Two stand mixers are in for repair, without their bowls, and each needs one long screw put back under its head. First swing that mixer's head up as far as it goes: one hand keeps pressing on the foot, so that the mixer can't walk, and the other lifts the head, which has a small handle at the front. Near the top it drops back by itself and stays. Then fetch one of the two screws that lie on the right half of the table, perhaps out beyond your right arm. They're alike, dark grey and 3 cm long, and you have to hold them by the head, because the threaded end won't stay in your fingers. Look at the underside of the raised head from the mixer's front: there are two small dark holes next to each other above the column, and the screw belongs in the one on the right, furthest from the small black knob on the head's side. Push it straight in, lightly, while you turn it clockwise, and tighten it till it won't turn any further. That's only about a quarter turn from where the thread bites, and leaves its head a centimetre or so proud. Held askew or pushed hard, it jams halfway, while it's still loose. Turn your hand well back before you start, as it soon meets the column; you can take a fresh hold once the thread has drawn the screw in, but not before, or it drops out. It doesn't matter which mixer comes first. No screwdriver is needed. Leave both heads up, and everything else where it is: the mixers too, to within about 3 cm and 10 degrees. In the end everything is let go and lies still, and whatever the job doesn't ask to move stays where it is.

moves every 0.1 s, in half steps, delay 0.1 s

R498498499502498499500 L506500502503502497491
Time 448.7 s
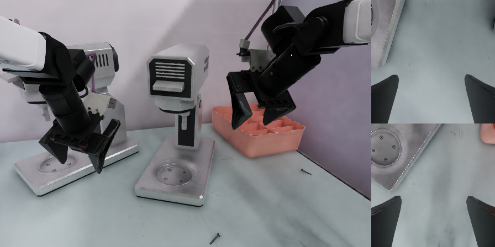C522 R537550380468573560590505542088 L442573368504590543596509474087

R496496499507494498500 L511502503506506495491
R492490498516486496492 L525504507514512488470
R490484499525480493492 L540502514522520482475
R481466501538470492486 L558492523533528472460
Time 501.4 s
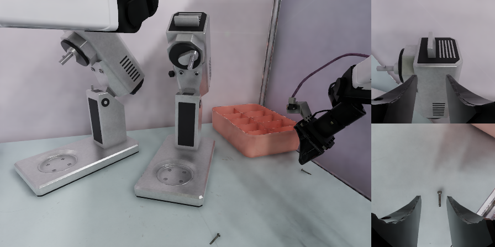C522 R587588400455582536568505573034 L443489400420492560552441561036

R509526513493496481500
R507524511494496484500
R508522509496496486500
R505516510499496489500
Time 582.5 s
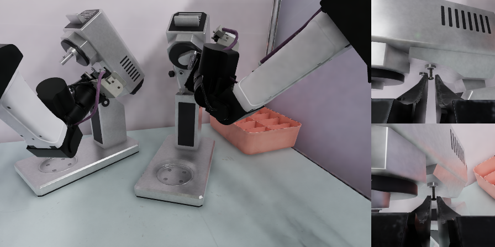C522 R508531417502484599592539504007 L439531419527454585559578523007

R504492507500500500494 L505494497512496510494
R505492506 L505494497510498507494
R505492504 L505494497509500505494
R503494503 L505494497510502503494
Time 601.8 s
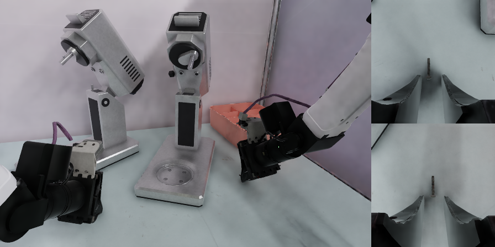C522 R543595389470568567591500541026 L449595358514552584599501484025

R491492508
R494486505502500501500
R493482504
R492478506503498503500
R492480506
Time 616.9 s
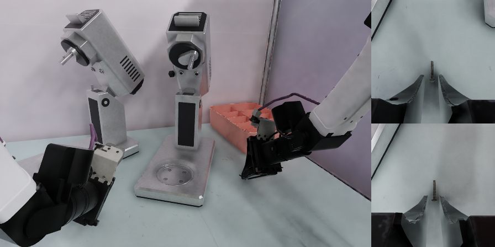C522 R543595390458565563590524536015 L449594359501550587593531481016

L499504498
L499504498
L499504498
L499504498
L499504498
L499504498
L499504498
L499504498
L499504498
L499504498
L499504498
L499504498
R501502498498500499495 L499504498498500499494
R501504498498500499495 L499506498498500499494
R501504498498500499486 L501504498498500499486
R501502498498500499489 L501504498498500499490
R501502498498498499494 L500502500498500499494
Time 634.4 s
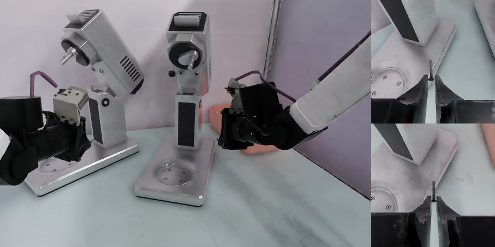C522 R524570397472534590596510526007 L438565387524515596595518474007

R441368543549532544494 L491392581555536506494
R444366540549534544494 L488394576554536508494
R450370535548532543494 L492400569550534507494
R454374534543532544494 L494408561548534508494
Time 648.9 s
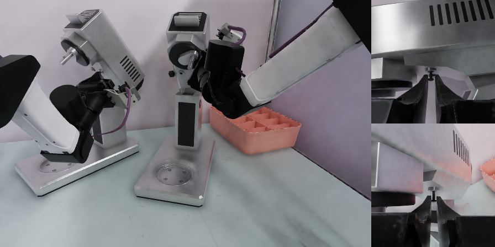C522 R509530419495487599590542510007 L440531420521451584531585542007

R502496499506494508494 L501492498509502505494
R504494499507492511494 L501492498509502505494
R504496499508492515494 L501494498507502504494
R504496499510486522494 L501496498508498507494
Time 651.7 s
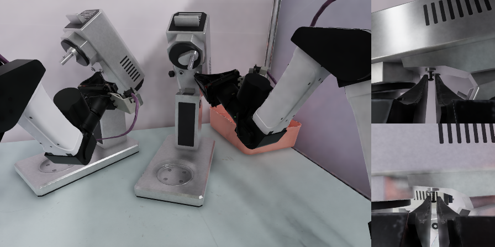C522 R509531420463461584524584549007 L440531420519450584518586547007

R506490500505504506494 L503496497
R506490500505504504494 L503496497
R508490500505504506494 L503496497
R506490500503504503494 L503496497
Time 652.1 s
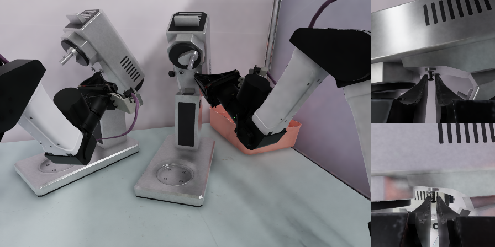C522 R509531420463460584523584550007 L440531420519450584518586547007

R506490500503504503494 L503496497
R506492500505508497494 L501498496
R507494498506512493494 L499500496
R505498497508522481494 L497502495
R505502497508530473494 L495506496
R504502493505534468494 L493508496502502501494
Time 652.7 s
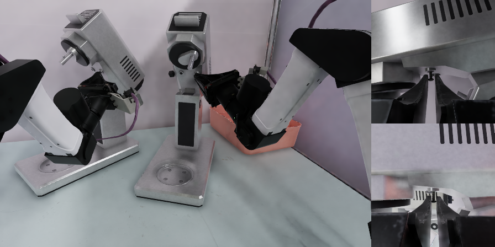C522 R509531420464460584527582551007 L440531420519450584518586547007

R505504491500536465494 L491510495
R506508487495532467494 L491510495
R505512483491528468494 L491510495
R502516478490522472494 L491510495
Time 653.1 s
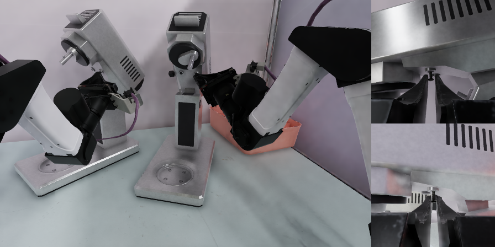C522 R509531420471460587543576549007 L440531420519450584518586547007

R502520473489518474494 L493510496
R504518474489512480494 L493508496
R502520471491510481494 L493508496
R503522470491510481494 L493508496
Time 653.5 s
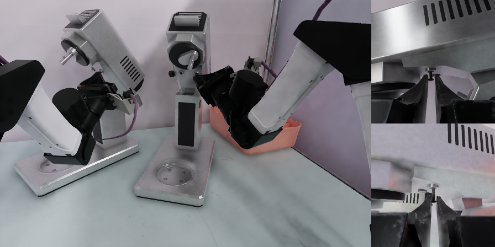C522 R509532419474464590552573544007 L440531420521450584517586547007

R500522473491508483494 L493508496
R497522474490508484494 L495508494
R497524476490506484494 L497506495
R497526476490504484494 L497506495
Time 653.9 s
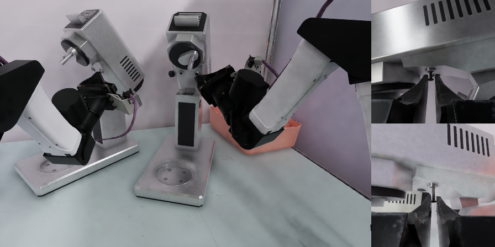C522 R510531418477464591556571542007 L440531420521450584517586547007

R496526478490502484494 L497506495
R494528479489500486494 L497506495
R492528479489498486494 L497506495
R492528479489498486494 L495506494
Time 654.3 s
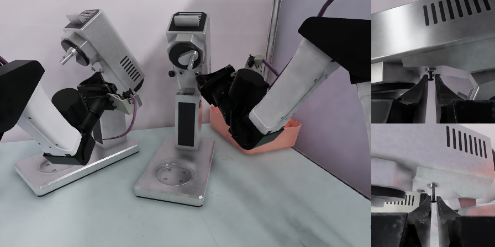C522 R511531417479465591558571541007 L440531420521450584517586547007

R492526479489496486494 L495506494
R487526481489496486494 L497506495
R481532488489494488494 L497506495
R480538496489494488494 L497506495
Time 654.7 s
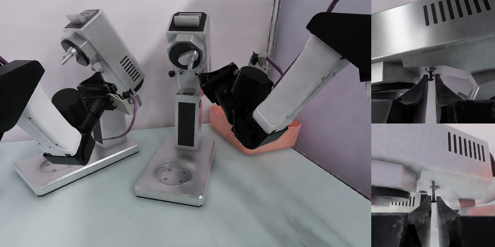C522 R512530415480465591559570540007 L440531420521450584517586547007

R487538500490496491494 L495506494
R493526502493496494494 L497506495
R495514503 L497506495
R496508501 L497506495
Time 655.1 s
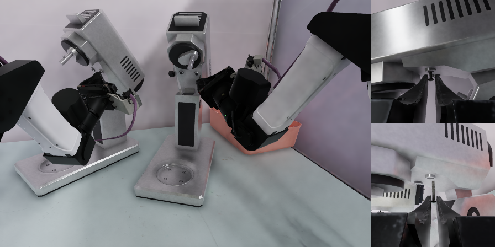C522 R511534415478470593562569537007 L440531420521450584517586547007

R498504501 L495506494
L495506494
L497506495
R501502502 L497506495
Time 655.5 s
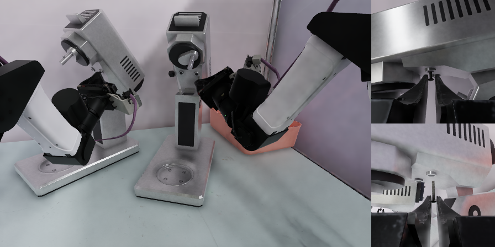C522 R510534414476470592562569538007 L440531420521450584517586547007

L497506495
L495506494
L495506494
R502496501 L497506495
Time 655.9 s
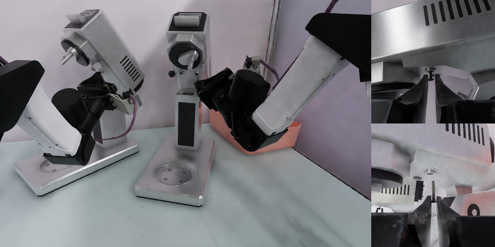C522 R510535415476471593562569538007 L440531420521450584517586547007

R502494501 L497506495
R500494500 L497506495
R499498496 L495506494501498498514
R498502491 L497506495501498498514
R499514483500502500494 L495504494499500496516
R500526473497502497494 L492496493500502492505
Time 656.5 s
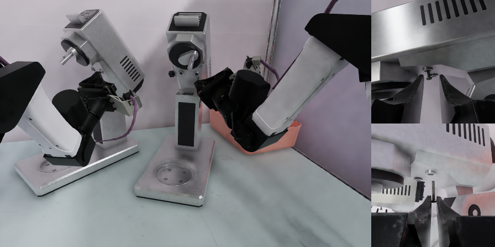C522 R510535414476470592561569539007 L440533420522450584517587547019

R505542464490500491494 L488486492500506487505
R508550459488498486494 L486484492499510483500
R525554459482496476494 L486482490495516475500
R535548460479492471494 L484476489495518469500
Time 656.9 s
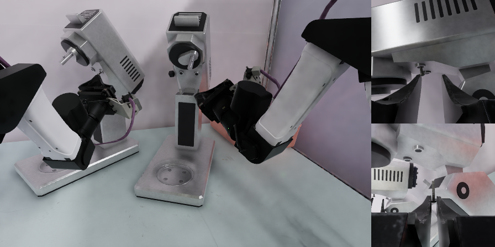C522 R510544409473478594564568535007 L440535420522452585523587543025

R540546464477486464494 L486472490492524464500
R544554471474484461494 L493464494489528459500
R538552484479488467494 L500460494491524468500
R536570484474488463494 L501458496488524469500
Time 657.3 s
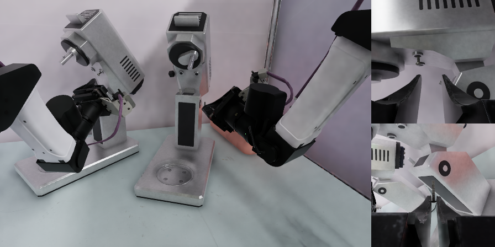C522 R516550404466491594571563532007 L438537419522452585540584537025

R535578479470484462494 L503458497484526468500
R533564481474486467494 L502458499485522473500
R542562479474486467494 L500460500479522473507
R545568476473484465494 L497464503475522472507
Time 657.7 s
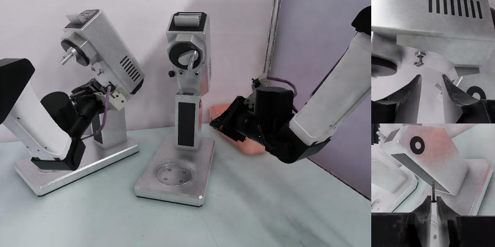C522 R521560402460509591577556528007 L439536418525452584555579529026

R538560476476486468494 L496472507473520477505
R545564474472486467494 L494482513466520475500
R547566468471484464494 L495496517457522475500
R542556471476486470494 L496510520454520478500
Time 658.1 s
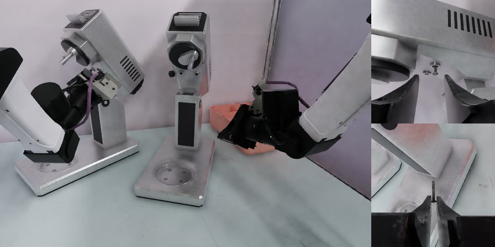C522 R526569400457526586583549527007 L439529416529449581565573522031

R548560471474486469494 L497518524446522478500
R550562467472482467494 L498526527442524477500
R544552471477484472494 L500534527444520479500
R548548471477484472494 L500530527442522477500
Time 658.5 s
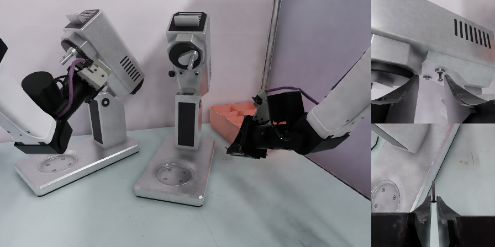C522 R533580395456544579587542525007 L438527416533453582573567509031

R543538473478482475494 L501524525442522477500
R538528478482484476494 L501520525446520478500
R534522485485486479494 L498506522446520478500
R524516490490486484494 L498500520451520477500
